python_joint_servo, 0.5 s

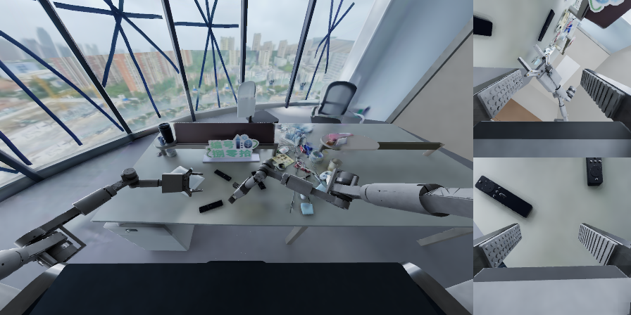R joints -52 93 49 -77 31 66 6, 497 10 84, 26 35 -90, 80 -60 -1, 81. L joints 64 75 -70 -66 -122 56 -31, 500 182 215, 18 -96 -20, 61 -5 79, 81. Torso joints 200. Base. Camera 58 -2 811, 73 0 -68, 0 -100 0
right.servo_j([-0.899, 1.628, 0.855, -1.336, 0.543, 1.144, 0.107])
right.gripper.move(0.081)
left.servo_j([1.124, 1.316, -1.227, -1.154, -2.123, 0.969, -0.544])
left.gripper.move(0.081)
torso.move(0.200)
base.move(0.000, 0.000, 0.000)

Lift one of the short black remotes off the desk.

base.move(0.024, 0.008, 0.001)
